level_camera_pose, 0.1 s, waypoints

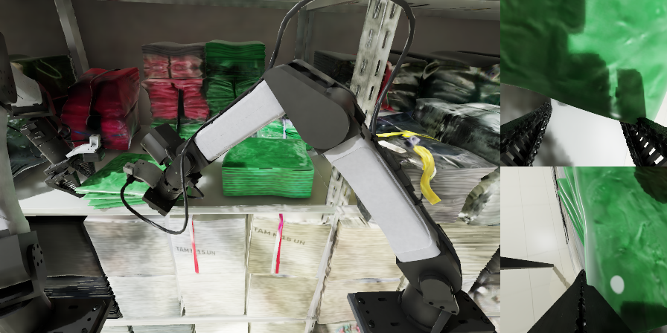R -235 402 505, -59 76 27, 24 -16 96, 0. L -445 396 586, 38 93 2, 19 -5 -98, 94. Camera 413, 1 49 87, 100 -2 0
R441600376441576527524484596000 L389599396538593502519495402094

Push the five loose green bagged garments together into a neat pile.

R444596376437574523516484597000 L390597396535593507520499402094
